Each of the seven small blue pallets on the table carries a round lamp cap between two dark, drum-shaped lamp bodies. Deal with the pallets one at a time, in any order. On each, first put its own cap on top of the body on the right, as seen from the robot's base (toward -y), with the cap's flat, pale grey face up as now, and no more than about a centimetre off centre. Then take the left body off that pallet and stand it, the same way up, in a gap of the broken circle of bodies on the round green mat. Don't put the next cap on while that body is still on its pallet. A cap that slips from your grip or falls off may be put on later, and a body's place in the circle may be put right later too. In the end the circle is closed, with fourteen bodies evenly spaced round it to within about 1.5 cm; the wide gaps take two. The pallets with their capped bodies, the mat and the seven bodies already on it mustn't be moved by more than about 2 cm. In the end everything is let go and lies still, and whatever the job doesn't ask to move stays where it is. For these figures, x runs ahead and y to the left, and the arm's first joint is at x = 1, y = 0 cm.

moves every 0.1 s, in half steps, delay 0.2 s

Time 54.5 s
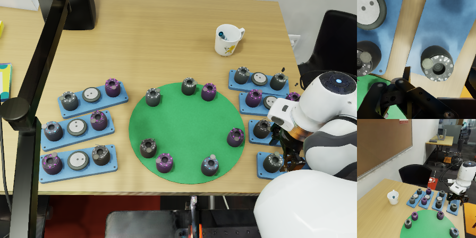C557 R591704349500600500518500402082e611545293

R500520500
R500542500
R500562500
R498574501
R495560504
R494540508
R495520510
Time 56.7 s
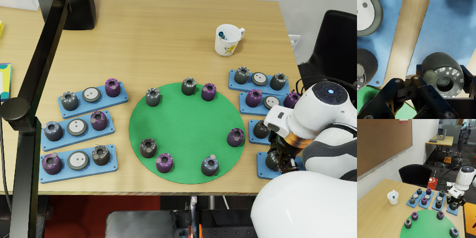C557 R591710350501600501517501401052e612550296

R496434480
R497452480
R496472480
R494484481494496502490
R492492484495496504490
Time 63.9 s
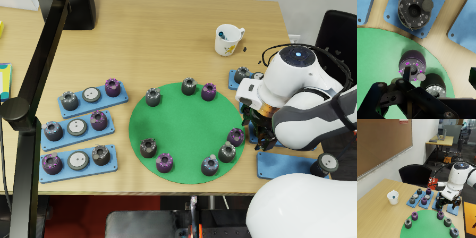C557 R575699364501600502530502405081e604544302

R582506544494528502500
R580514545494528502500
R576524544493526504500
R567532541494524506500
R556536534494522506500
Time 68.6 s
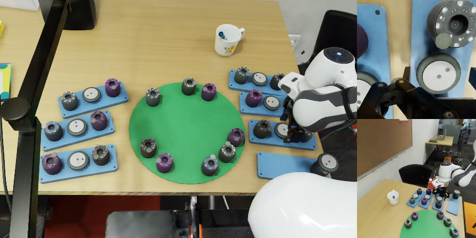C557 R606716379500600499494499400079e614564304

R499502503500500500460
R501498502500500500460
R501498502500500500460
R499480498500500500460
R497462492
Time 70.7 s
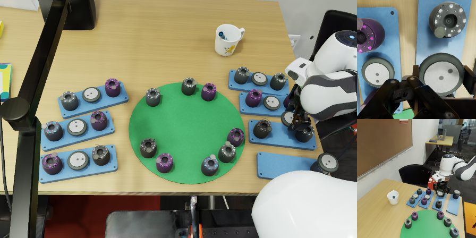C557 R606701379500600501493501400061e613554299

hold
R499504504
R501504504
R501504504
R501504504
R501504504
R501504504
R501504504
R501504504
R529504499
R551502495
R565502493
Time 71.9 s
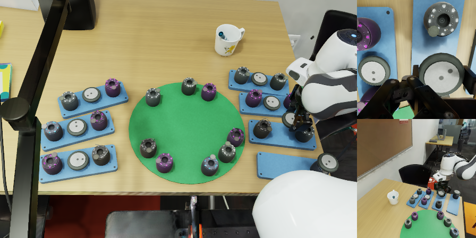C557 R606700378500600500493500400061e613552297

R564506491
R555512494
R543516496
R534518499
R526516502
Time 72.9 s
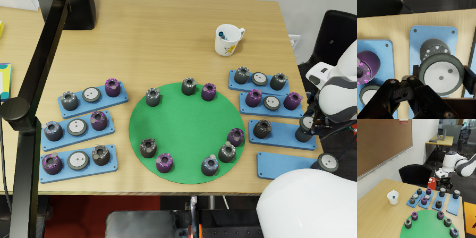C557 R620701376500600501492501400061e616555294

R513520502
R509516503
R508512504
R506508504
R505508503
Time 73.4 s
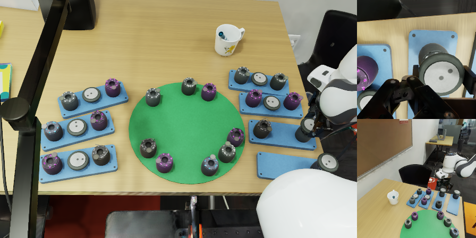C557 R621703376500600500492500400061e617556294

R503506501
hold
hold
hold
hold
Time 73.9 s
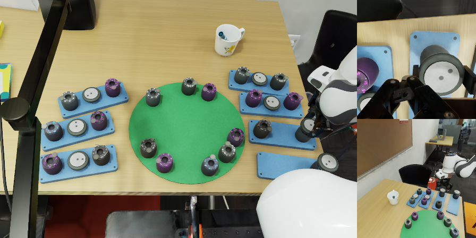C557 R622705376500600501493501400061e618558294

hold
R502498499499498498521
R502500499499498498521
R502500499499500498521
R500500500499500498516
R483490499499500498507
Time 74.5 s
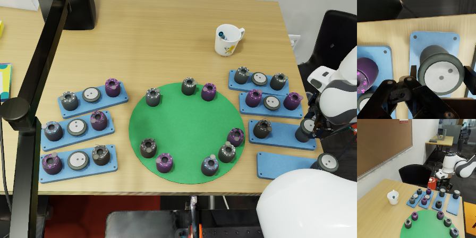C557 R622705376500600500493500400074e618558294

R465480497
R435478501500512500500
R410476501500524500500
R401476500499530498500
R397478501499534498500
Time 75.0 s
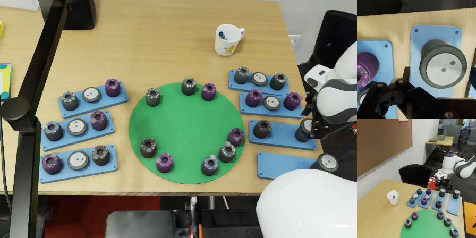C557 R616704377499600500490500401082e616557296

R399482502501538497500
R430484498503530497500
R439488495503528497500
R449490492504526499500
R451492493504526499500
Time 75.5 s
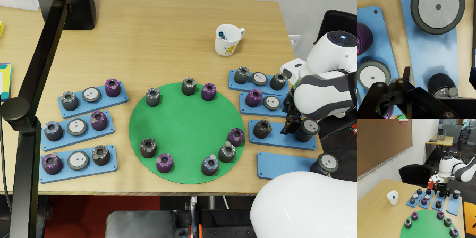C557 R599703379500600498472498404082e611554301

R458492493504522499500
R462494494504518499500
R468494494504516499500
R473494494506514498500
R475494494506514498500
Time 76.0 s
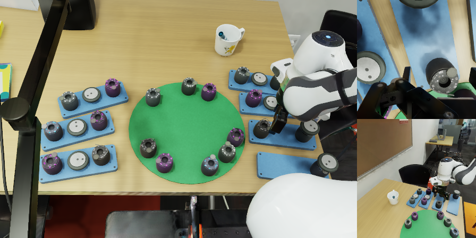C557 R592704379500600498461498408082e608553305

R477494493504514499500
R477494493504512499500
R477494495504512499500
R482492496504510499500
R485490494504508499500
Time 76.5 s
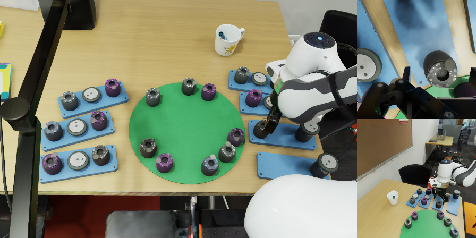C557 R589705379500600498456498410082e606553307

R490488495504506501500
R494488494504504501500
R496488493
R494488494
R496490493
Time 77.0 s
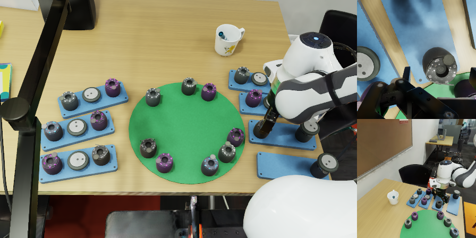C557 R588706379500600499454499411082e605553307

R496492495
R497494497
hold
hold
hold
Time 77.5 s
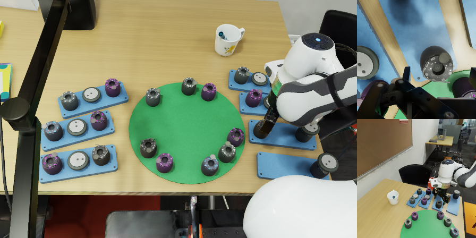C557 R587704378500600500453500412082e605552307

R501504502
R501504502
R501504502
R501502502
R501502502
R501502502
R501502502
R499524504
R500544506
R499564504
R496578506
R496564508
R496544512
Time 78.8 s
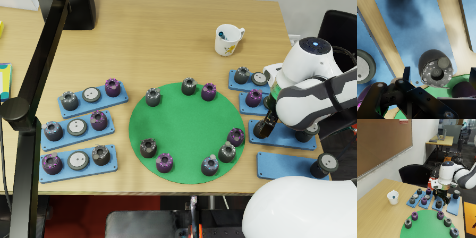C557 R587709377501600500454500411082e605554309

R499524515
R501512516
R503508514
R499508511
R498508507500502500460
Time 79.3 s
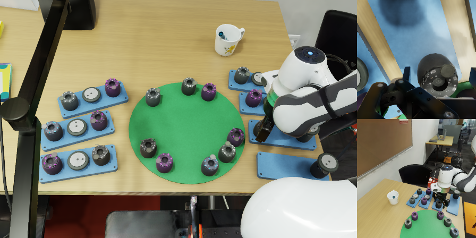C557 R587714377500600500454500411082e605558311

R497506505500502500460
R499504503500500500460
R500502500500500500460
R501500497500500500460
R501498497500500500460
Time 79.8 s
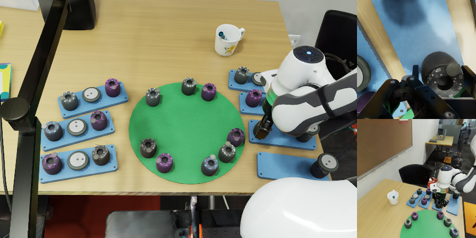C557 R587715378500600500453500412053e605559311

R501480496500500500460
R499464492500500500460
R499438490
R498414488
R497404484
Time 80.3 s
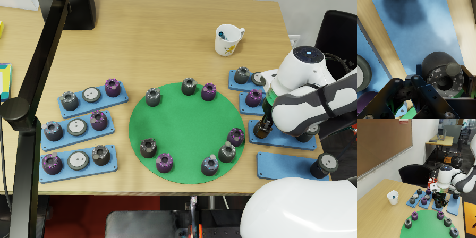C557 R587714379500600501453501412053e605558311

R499404477
R500424475493498498490
R500442475491498499490
R499460473492496501490
R497472472492496501490
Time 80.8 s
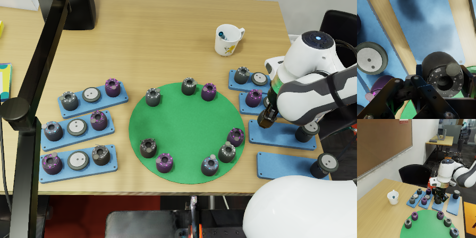C557 R587702382501600503452503412053e604551307

R497478472492496501490
R497482472492496501490
R497480473492496501490
R498480475494498500490
R499480479
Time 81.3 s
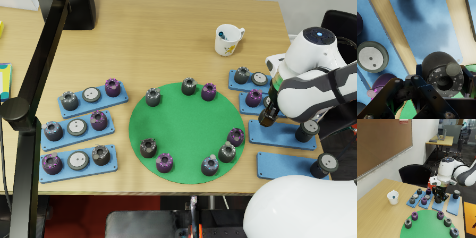C557 R587701381501600502452502412053e604549306

R501484485
R501490489
R499498496
hold
R499504504
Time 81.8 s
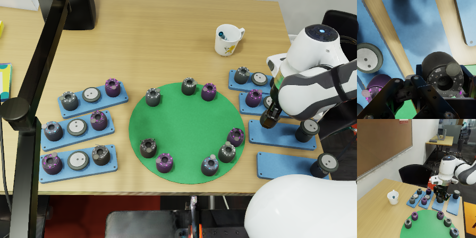C557 R587698378501600500453500412053e603546305

R499504504
R500504506
R500504506
R500504506
R500504506
R500504506
R500504506
R481500513
R463494521
R443496532501514502490
R432498538500528500490
R431510540499540498490
R435520539497548499490
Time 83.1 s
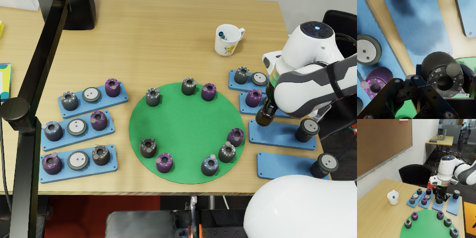C557 R581697381500600501449500414053e601546307

R443536536497552499490
R454548532497556499490
R465564527499556498490
R472570524499554498490
R482558521502540499490
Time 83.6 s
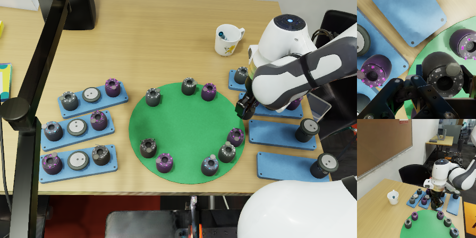C557 R569701386500600499425499433053e595550314

R487554519502532499490
R493548517504526501490
R497544516504524501490
R496542514504520501490
R498534511504516499490
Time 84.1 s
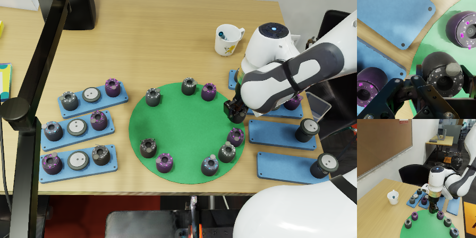C557 R566709388500600498413499450053e592556320

R497530509504510499490
R498528507504506499490
R497526505
R499528504
R499526504
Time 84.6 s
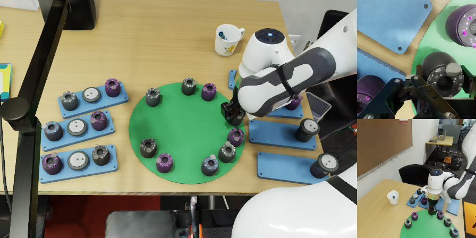C557 R565713388500600498410499456053e591559322

R499522504
R500516506
R502512506
R502510506
R502510506
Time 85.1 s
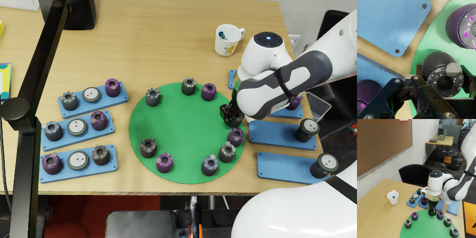C557 R565716388500600498410499456053e590561323

R501510504
R499508503
R499504503
hold
hold
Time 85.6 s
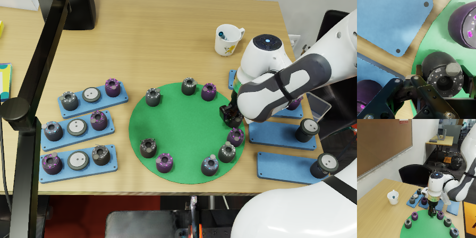C557 R565717389501600500410500456053e590562324

hold
hold
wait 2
R501500497500500500529
R501500497500500500529
R501500497500500500529
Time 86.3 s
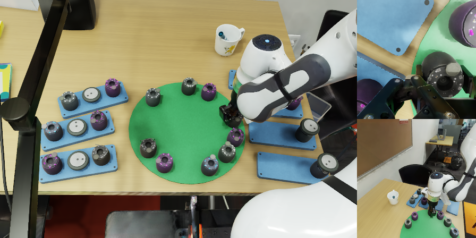C557 R565717389501600500410501456053e590562324

R499500498500500500523
R502468493500494500514
R503436491500486500506
R513422496500470500500
R525414498498456501500
